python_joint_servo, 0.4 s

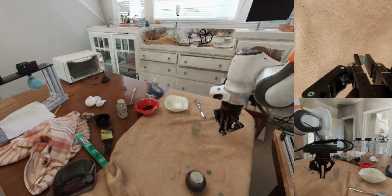R joints 4 -2 -11 -165 -5 163 -54, 347 -34 64, 0 0 -100, -79 62 -1, 16. Camera 387 525 529, 45 -72 -52, -86 -52 -3
arm.servo_j([0.070, -0.036, -0.189, -2.883, -0.090, 2.840, -0.942])
arm.gripper.move(0.016)

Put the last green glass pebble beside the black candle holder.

arm.servo_j([0.073, -0.035, -0.192, -2.874, -0.094, 2.830, -0.939])
arm.gripper.move(0.000)
